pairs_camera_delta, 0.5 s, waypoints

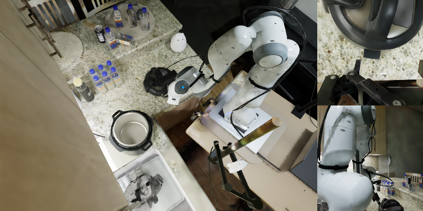R 80 -97 1270, -9 -3 100, 83 -55 6, 88. Camera 1454, 0 -40 -92

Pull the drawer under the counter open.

position x=+39 y=+113 z=+83 rotation rx=+16.4 ry=-9.7 rz=+1.1 grip=-1
